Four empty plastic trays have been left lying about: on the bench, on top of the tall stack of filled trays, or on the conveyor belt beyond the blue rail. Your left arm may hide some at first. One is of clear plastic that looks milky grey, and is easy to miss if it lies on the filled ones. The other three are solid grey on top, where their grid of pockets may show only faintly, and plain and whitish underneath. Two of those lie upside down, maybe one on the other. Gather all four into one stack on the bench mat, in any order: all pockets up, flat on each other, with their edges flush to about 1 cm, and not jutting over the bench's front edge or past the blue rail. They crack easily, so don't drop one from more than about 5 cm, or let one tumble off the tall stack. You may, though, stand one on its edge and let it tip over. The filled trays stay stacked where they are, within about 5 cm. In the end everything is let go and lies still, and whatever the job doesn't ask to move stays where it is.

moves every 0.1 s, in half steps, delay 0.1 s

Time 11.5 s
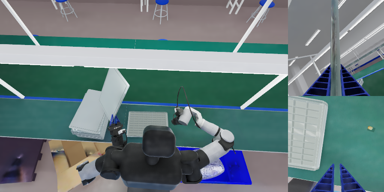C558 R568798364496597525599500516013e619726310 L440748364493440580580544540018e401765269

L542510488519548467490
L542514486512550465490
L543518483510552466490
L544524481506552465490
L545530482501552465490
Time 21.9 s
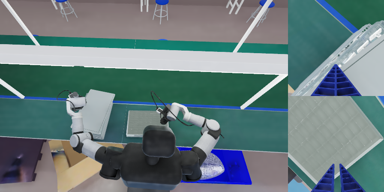C558 R546802370483597518574500567012e607726324 L356783398467586538576500565000e393738313

R621460485502554499500 L510504498
R590470488502542499500 L504504499
R556478491500526500500 L504504499
R525488497500512500500 L504504499
R507496502 L504504499
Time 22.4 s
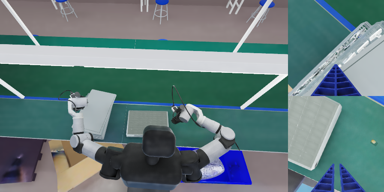C558 R566795368490597523591500540012e619720311 L357783398467586538576500565000e393739313

L504504499
L502504499
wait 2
L502500499
hold
L508500499
L513498499
L513498499
L511498500
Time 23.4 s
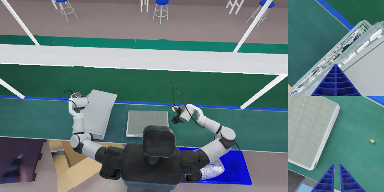C558 R566795367490597523592500540012e619719311 L359783397468587538576500565000e393739313

L511498500
L511498500
L506498500
Le493494494
Le493492494
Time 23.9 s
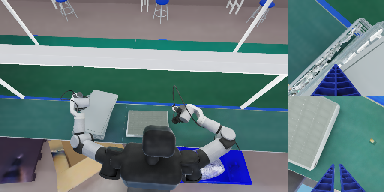C558 R566795367490597523592500540012e619719311 L362783397468587538576499565000e393739312

hold
hold
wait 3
L496484501
L496470501
L500458506503512514500
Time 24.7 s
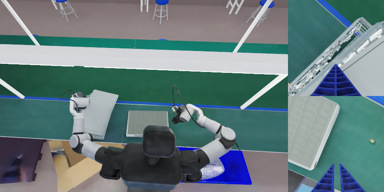C558 R566795367490597523592500540012e619719311 L361780397468587538576500565000e392738311

L507456508505522524500
L532460515508534536500
L549466521509544546500
L576474524508548548500
L589474523508544548500
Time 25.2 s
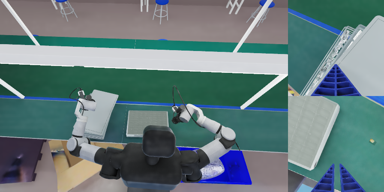C558 R566795367490597523592500540012e619719311 L371772401455571554588525540000e390739306

L607472527511544549500
L618474527513544549500
L630480524513542551500
L638482523513540551500
L647488517513538549500
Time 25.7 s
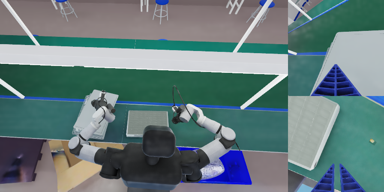C558 R566795368490597523592500540012e619719311 L400765407453541578577563513000e393744307

L648492515513534551500
L647504502515528554538
L645514490514524557538
L611540465506510560527e580586512
L577558444505496561508e585594488
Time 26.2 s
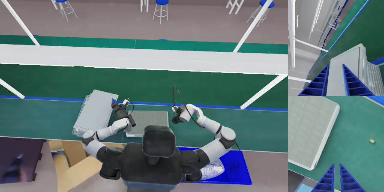C558 R566795368490597523592500540012e619719311 L435766406459506591537592511036e407758315

L511582431490476551500
L462586431478462547500
L455556457480468531500
L467536483485478517500e531532475
L480508497495488509500e518516486
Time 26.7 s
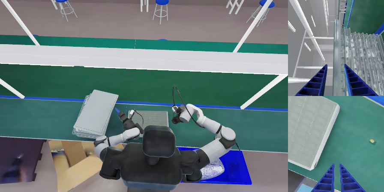C558 R566795368490597523592500540012e619719311 L431782392438500579501600501037e421773311

L492504501
L497498503
hold
hold
hold
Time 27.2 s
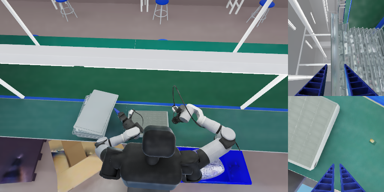C558 R566795368490597523592500540012e619719311 L430783392437500577500600500037e422774309

hold
L494498507
L488498513
L477498524
L472498533e503512481
L469498530e506518472
L464506517
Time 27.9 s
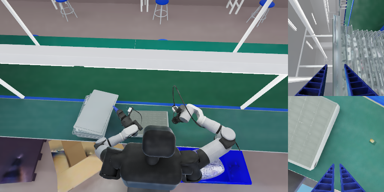C558 R566795368490597523592500540012e619719311 L426783399437500578500600501037e421775308

L464500512
L467500509
L466500507e495508476
L465502505e496510474
L472504500
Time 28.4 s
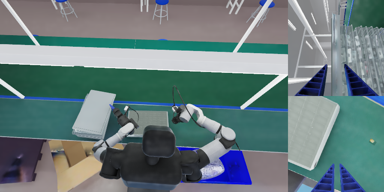C558 R566795368490597523592500540012e619719311 L418782401437499578500600501037e419775304

L479502502
L492500501499500498463
L497500499499498498463
L499498498500500500477e509510490
L499498498500500500483e510510487
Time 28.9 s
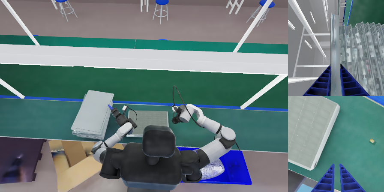C558 R566795368490597523592500540012e619719311 L416782402437500578500600500018e418775302

L499492498500498500483
L500484500500500500483
L500470500
L500458500
L500472500
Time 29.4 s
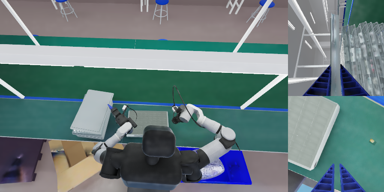C558 R566795368490597523592500540012e619719311 L415778401437501577500600499018e419776301

L501488502e506504498
Le507506495
hold
hold
hold
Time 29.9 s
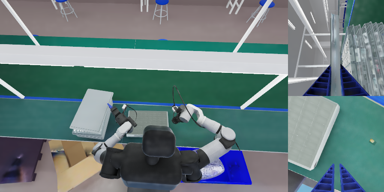C558 R566795368490597523592500540012e619719311 L416776402437500578500600500018e418776301

hold
L510472498508508499490
L521446498518514497490
L538406498533526491490
L551382499540538486490
L558370499542540481490
L559370498541540479490
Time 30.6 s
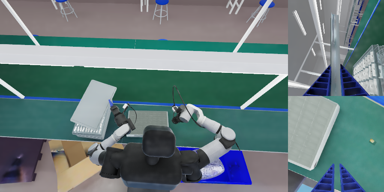C558 R566795368490597523592500540012e619719311 L426752402457481588514595527018e411772299

L563374497542542475490
L565378496538542472490
L568388497534544467490
L569392496533544463490
L569410494528542461490e519508521
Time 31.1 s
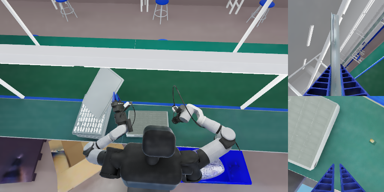C558 R566795368490597523592500540012e619719311 L443722401484458590553573543018e407768301

L571422494524542458490e530516522
L565446491518542452490
L562458488515542451490
L556484484510540449490
L551500482505538448490
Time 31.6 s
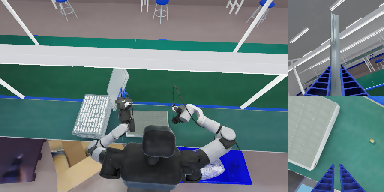C558 R566795368490597523592500540012e619719311 L460709399497448585591534525018e415773303

L543524479501536448490
L535538473500534446490
L528558472496534446490
L522568470491534445490
L515578468489532446490
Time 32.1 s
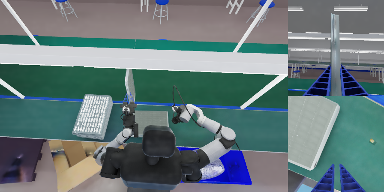C558 R566795368490597523592500540012e619719311 L469720392498450586598484493018e422780292

L512584465488530447490
L508598467483530446490
L506604465483530446490
L504610466480528450490
L504614466478526451490e479480435
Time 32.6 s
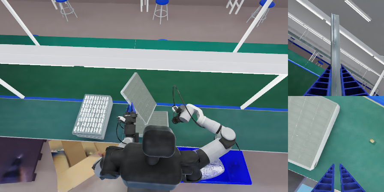C558 R566795368490597523592500540012e619719312 L471744383500462592572436473018e421780273

R480484497501500504500 L502616467476526451490e472476446
R459468495504500509500 L502620467473526453490
R420454493504494509500 L499622466470526452490
R393448491502492506500 L499624466468526452490
R376454491503488503500 L500628468465526456490
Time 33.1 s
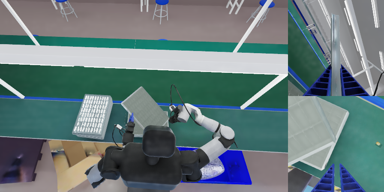C558 R551787366484596525591504542012e613719317 L471774374511482598526406480018e412773263

R377466493502488499500 L503630469463526456490
R375480493499488498500e403518581 L501598476471518471490
R374486496499488498500e394512574 L500566485481512484490
R376508497499486496500 L502530493490506491490e484490515
R382526501499484492500 L501510497e491494510
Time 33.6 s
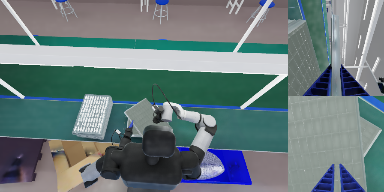C558 R518782364483596523585503553012e592722335 L471796369523500597500400500018e405768264

R426540503497488493500
R466544507499492496500
R493528505
R499512498
hold
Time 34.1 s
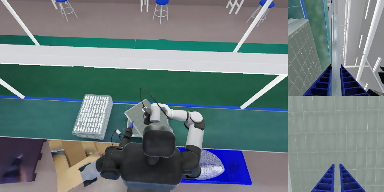C558 R508790365484597521581501558012e578726340 L472795369523500597500400500018e404767265

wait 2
R503516501501498497500
R503530501
R501534497
R501530497
R499520498
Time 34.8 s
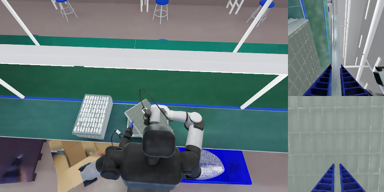C558 R508795365485597521581499559012e578728340 L472795369523500597500400500018e404767265

R499514498
R500508500500500500488
R499506498500500500488
R502504499
R502504499
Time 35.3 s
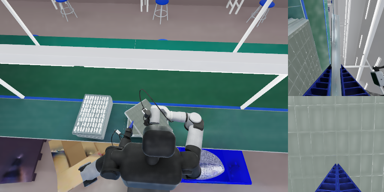C558 R508797365485596522581500559003e578729340 L472796369523500597500400500018e404767265

R502504499
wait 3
L500500500500500500523
L500500500500500500523
L498500501500500500517
R496496501
R496496501 L493502477500504500500
R498496501 L488502453
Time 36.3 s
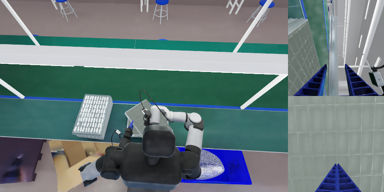C558 R508798365485597521581499559003e579729339 L471794367524499597500400499039e402764264

R500504506500488500498 L477506414498508501500
R502512510500476500498 L469504390497514499500
R507522519500462500498 L463510379496514501500
R510530524499450498498 L464510381498512501500
R513532527499448498498 L473512410496510501500
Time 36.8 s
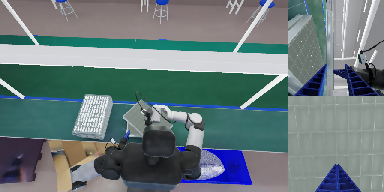C558 R508801368480596517560498580003e580730339 L463794341534498594499400498039e393751260

R513530527499448498498 L482512438496506501500e482472509
R512534525499448498498 L490506469e489488515
R509538522499448498498 L498506490
R506542510497452499498
R505544507497456499498 L499504498
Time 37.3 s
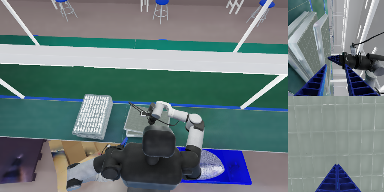C558 R510810374475597505514498599003e580733338 L461795333536499593499400499039e390746260

R503538501499478498498
R502528499e496524495
R500518500e498520494
R499512498 Le495500515
R500504500500498500514 Le494500517
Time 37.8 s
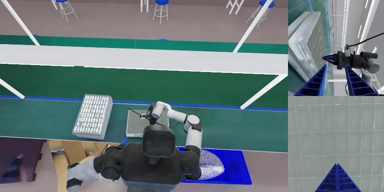C558 R510816374476597503504498600003e578737338 L461795333536499593499400500039e390746261

R500502500500498500510
R500502500500500500506
hold
hold
hold
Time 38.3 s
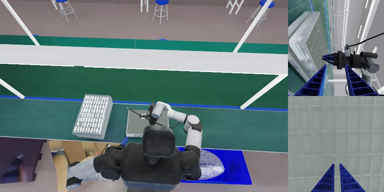C558 R510816374476597503503498600012e578737338 L461795333537499593499400500039e390746262

hold
hold
hold
R500486500
R500472500
R530434499501500502538
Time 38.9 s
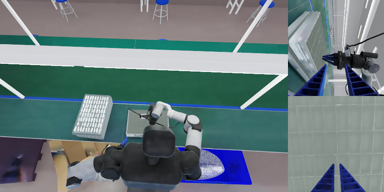C558 R510814374476597503504498600012e580735337 L461795333536499593499400500039e390746262

R561406497500500500538
R563424501500500500524
R544452498501498502505
R526480496
R507492497
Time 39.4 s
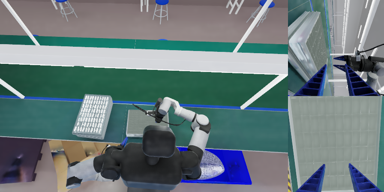C558 R523799374476597503504498600049e589728336 L461795333536499593499400500039e390746262

R499498496
hold
hold
hold
hold
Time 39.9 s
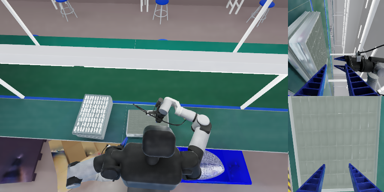C558 R523799374476597502504499600049e590728336 L461795333536499593499400500039e390746262

hold
hold
hold
hold
hold
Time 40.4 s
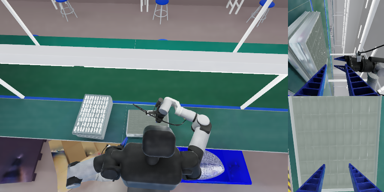C558 R523799374476597502504499600049e590728336 L461795333536499593499400500039e390746262

hold
hold
hold
hold
hold
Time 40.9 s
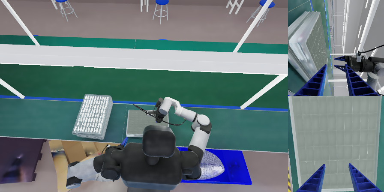C558 R523799374476597502504499600049e590728336 L461795333536499593499400500039e390746262

done
